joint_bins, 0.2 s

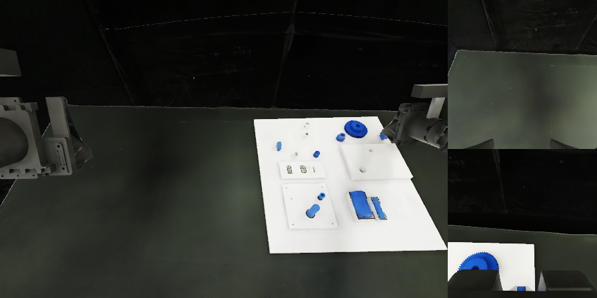R joints -28 128 88 2 -25 -18, 528 -463 33, 83 4 -56, 4 -100 -1, 10. L joints 1 71 72 -42 1 0, 330 253 234, 75 0 -67, 1 -100 1, 73. Camera 136 -12 539, 56 1 -83, 0 -100 -2

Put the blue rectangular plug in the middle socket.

132 111 119 130 137 132 0 128 128 128 128 128 128 250
